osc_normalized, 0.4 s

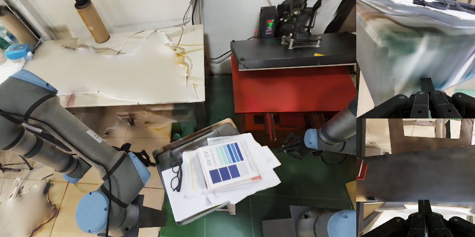R 321 -301 26, -17 93 -34, -98 -18 0, 2. L 244 300 -34, -16 -95 -26, -98 11 18, 1. Camera -4 3 936, 47 17 -87, 8 -99 -15

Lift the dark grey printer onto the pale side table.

[-0.013, 0.092, 0.017, 0.013, 0.000, -0.001, 0.96, 0.000, 0.000, 0.000, 0.000, 0.000, 0.000, 0.96]
